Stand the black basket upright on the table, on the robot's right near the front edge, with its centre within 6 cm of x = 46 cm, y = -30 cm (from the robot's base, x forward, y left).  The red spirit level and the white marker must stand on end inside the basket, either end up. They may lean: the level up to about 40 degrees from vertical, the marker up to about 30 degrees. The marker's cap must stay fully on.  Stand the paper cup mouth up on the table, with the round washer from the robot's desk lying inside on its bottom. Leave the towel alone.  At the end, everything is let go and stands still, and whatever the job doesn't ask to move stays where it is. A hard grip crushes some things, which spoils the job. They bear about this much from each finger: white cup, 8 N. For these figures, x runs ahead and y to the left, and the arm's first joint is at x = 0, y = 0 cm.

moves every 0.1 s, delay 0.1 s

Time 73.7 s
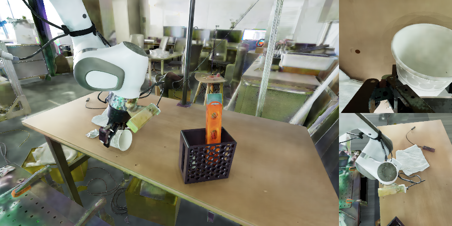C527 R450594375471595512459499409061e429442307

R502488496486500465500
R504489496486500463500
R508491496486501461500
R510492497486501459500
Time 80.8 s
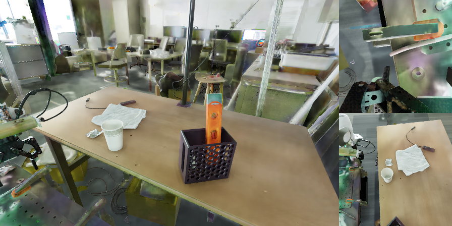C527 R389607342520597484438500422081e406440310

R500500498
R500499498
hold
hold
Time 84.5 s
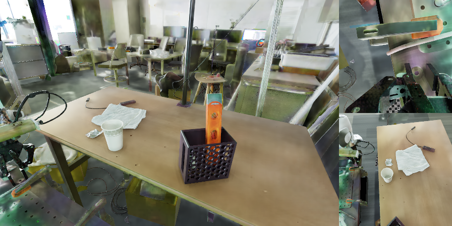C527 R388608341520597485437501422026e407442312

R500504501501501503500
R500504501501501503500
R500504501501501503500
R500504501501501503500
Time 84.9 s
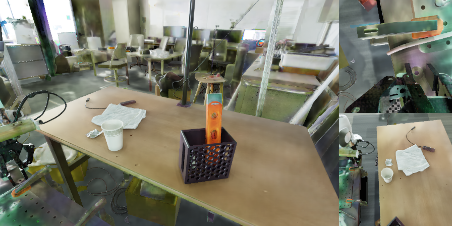C527 R388608341520597486438501422026e407441312

R500504501501501503500
R500504501500502504500
R500504501500502504500
R500504501500502504474
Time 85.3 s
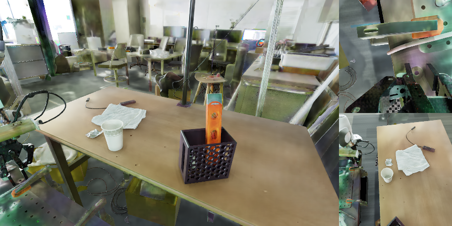C527 R387608341520597486438502421026e407441312

R500504501500502504474
R500500500500500500500
R500500500500500500504
hold
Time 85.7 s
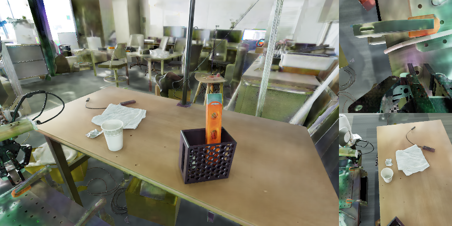C527 R386608341520597486438501421019e406441312

hold
hold
R501500501500500500478
R501500501500500500478
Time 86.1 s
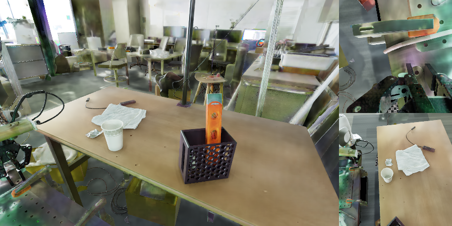C527 R386608340520597486438501421021e406441312

R501500501500500500481
R501500501500500500482
R501500501500500500482
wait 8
R503488502
R504476505
R521458513
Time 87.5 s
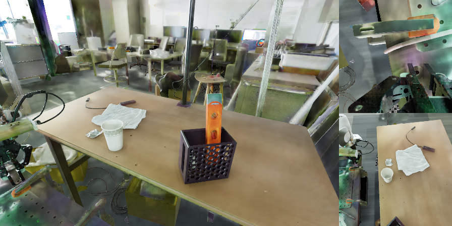C527 R386608341520597485437500422019e406441310

R539443522
R560434529506499501490
R573431531508500503490
R581435531510502505490
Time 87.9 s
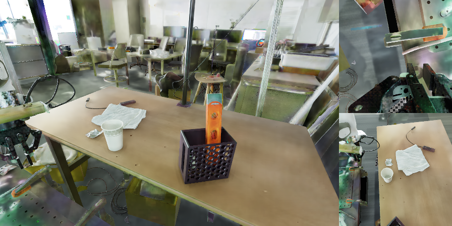C527 R395595348518597483436498423019e404437294

R583440529510503507490
R583449529509503508490
R581456530509503509490
R577466532507503508490
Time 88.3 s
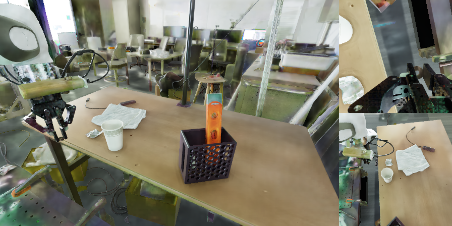C527 R420578359512599491433501426019e405436277

R574474534506502507490
R565486532503500505490
R557497530501499504490
R544506525499498502490
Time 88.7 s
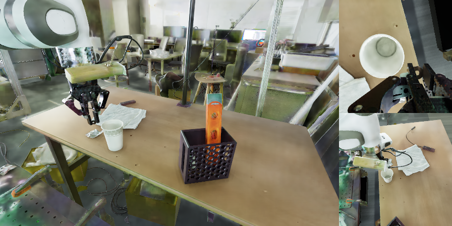C527 R443569367506600498430502429019e409435278

R535511521498498501490
R521510515499497501490
R512507510
R506504507
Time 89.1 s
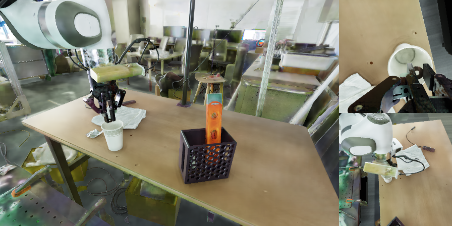C527 R452571372504600496429500429019e414435286

R504501504
R503500503
R503500503
R502500503
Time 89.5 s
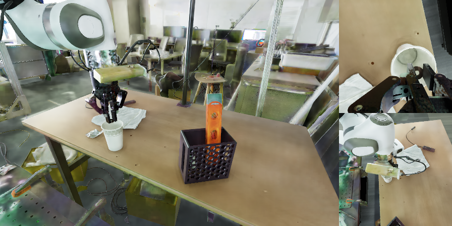C527 R453572373504600496430500428019e415436288

R502500503
R500501502
R499501502
R499501501
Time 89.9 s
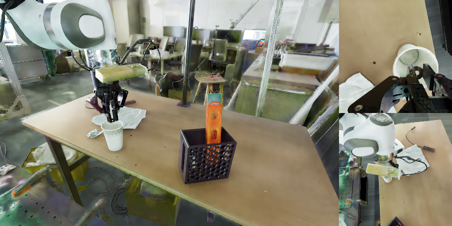C527 R454571373504600496431500427019e415436288

R498501500
R498501500
R498501500
hold
hold
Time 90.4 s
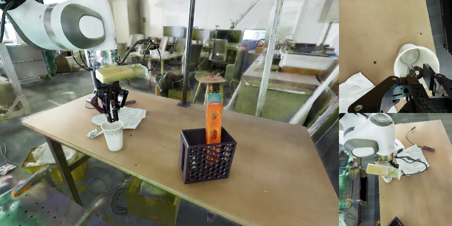C527 R454572374504600497431501427019e415436288

hold
hold
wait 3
R500507499
R499514500
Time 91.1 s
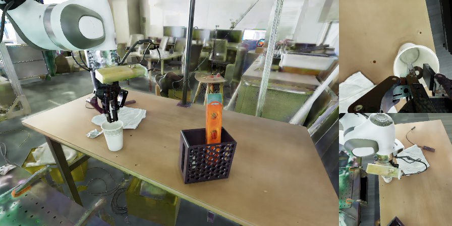C527 R453572374504600497431500427019e415436289

R498523500
R498530501
R498531501
R499530502
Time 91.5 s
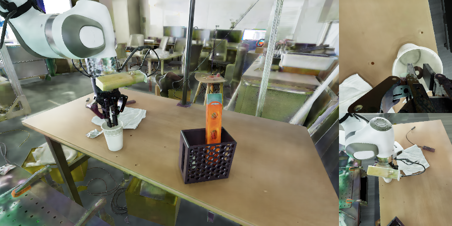C527 R453578374504600498432501427019e416436292

R499524502
R500519502499502499490
R500511502
R501505502
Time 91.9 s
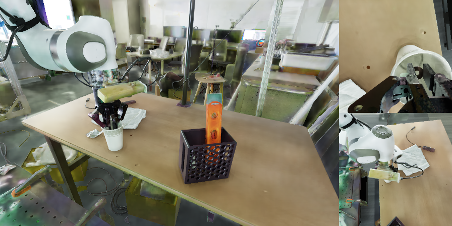C527 R452585374503600497432500427019e419437299

R502501502
R502500502
R502499502
R502499502
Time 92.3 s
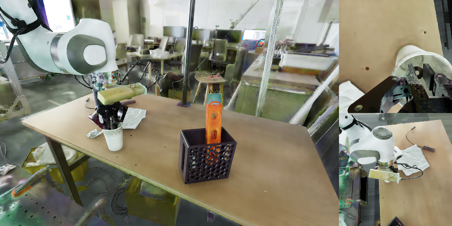C527 R452586374503600497431500428019e420438300

R502499501
hold
hold
hold
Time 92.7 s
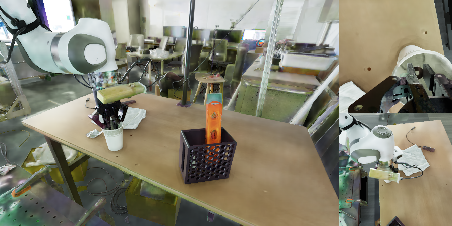C527 R452586374504600497430501428019e420438300

hold
R500501499499500500514
R500501499499500500507
R500500499499500500507
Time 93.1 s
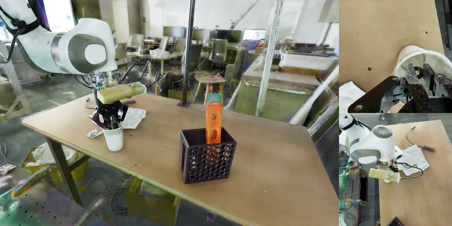C527 R452586375505600497430501428022e420438300

R499501498
R498502496
R499501497
R499501497
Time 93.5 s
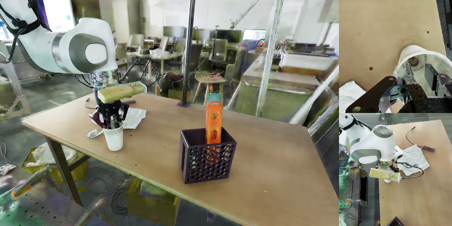C527 R453586375505600497430501428025e420438300

R499501497
R499501498
R499501498
hold
R499488499
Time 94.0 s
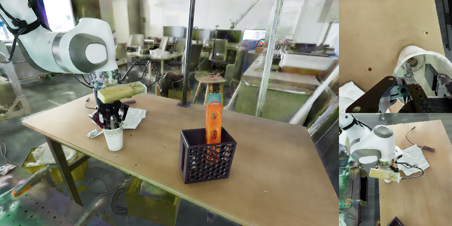C527 R453586375505600496430501428025e420438300

R499475499
R497452502
R495430507
R487423515503499500500
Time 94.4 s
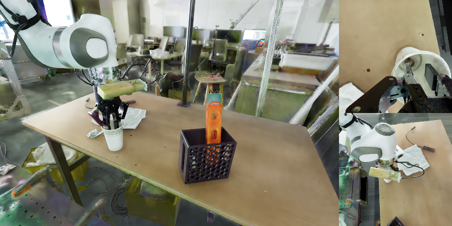C527 R453581374504600493430498428025e418437297

R479425520504499500500
R475440519504499501500
R476455516504500502500
R482472511503500502500
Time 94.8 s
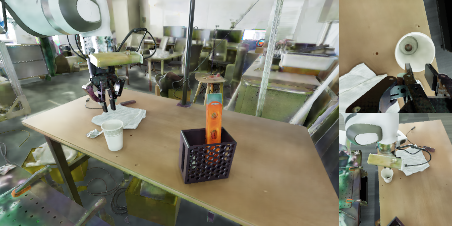C527 R450563378506600494431499428025e413435286

R488484507503501502500
R491490505503501502500
R491493504503501502500
R491493504503500502500
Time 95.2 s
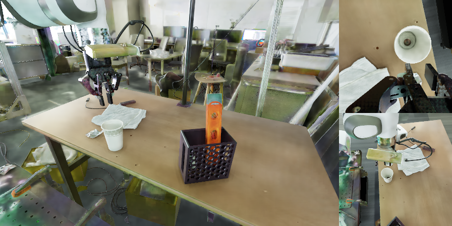C527 R448559379506600494431500428025e411435284

R491493504503500502500
R493493504503500502500
R495493503
R498495501
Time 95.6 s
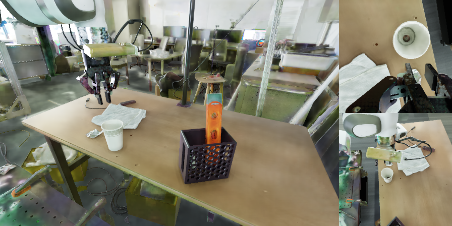C527 R446558380505600495430500428025e411435284

R500498499
R501501498
R501502497
R501503498
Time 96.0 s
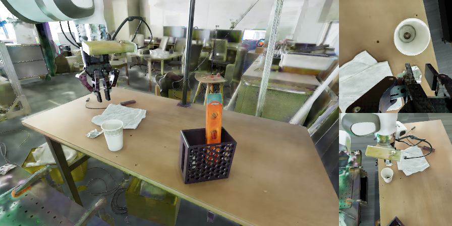C527 R446556381504600497430501429025e411435282

R500502498
hold
hold
hold
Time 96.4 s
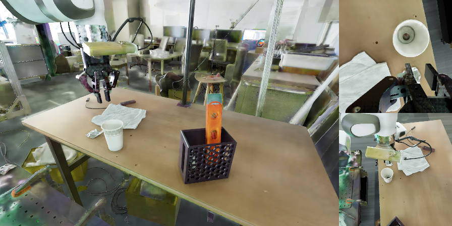C527 R446557380504600496431500428025e411435282

hold
R500500501500500500535
R500500501500500500535
R500500501500500500531
R501500501500500500522
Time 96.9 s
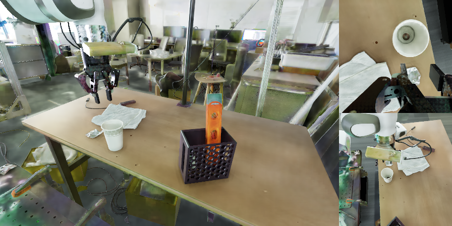C527 R446557380504600496431500428043e411435282

R501500501500500500512
hold
hold
hold
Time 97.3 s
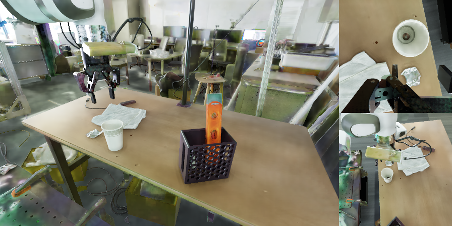C527 R446557380504600496431500428061e411435282

hold
hold
hold
hold
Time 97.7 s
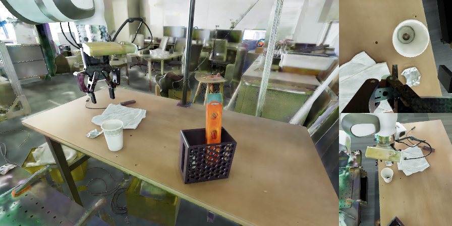C527 R446557380504600496431500428061e411435282

hold
hold
hold
hold
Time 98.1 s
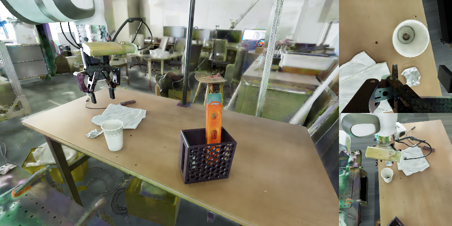C527 R446557380504600496431500428061e411435282

hold
hold
hold
hold
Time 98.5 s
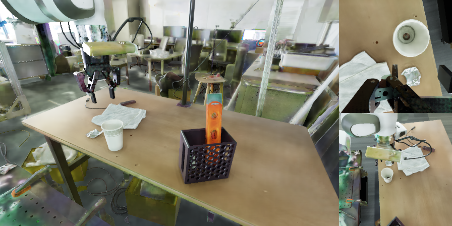C527 R446557380504600496431500428061e411435282

done
